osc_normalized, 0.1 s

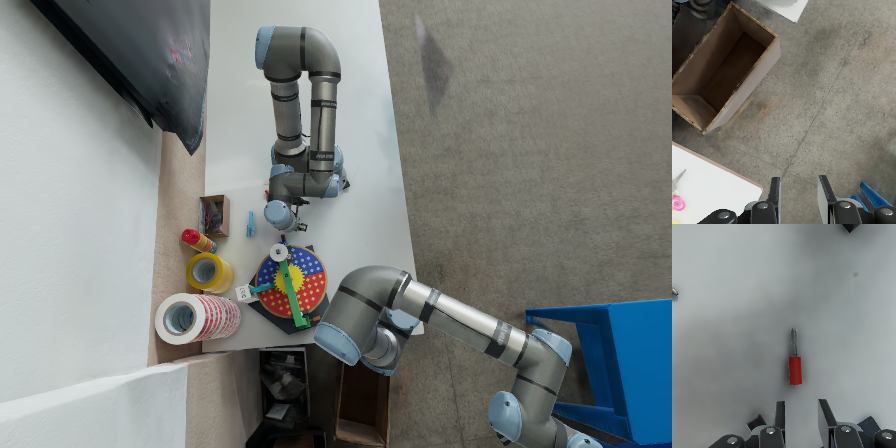R 222 -148 93, -9 -10 -99, -78 63 1, 26. L -89 640 391, 0 -1 -100, -99 -17 0, 29. Camera 219 244 1429, -11 -24 -96, -91 42 0

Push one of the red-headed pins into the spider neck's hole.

[-0.002, -0.001, -0.008, 0.000, 0.000, 0.000, 0.40, 0.000, 0.000, 0.000, 0.000, 0.000, 0.000, 0.34]
